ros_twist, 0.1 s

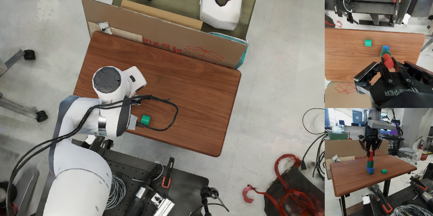R 517 114 123, 0 -1 -100, -11 99 -1, 30. Camera 403 -56 1267, 11 3 -99, 31 -95 1

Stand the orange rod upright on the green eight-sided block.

twist: {linear: {x: 0.000, y: -0.006, z: 0.040}, angular: {x: -0.05, y: -0.02, z: 0.05}}
gripper: {position: 0.000}
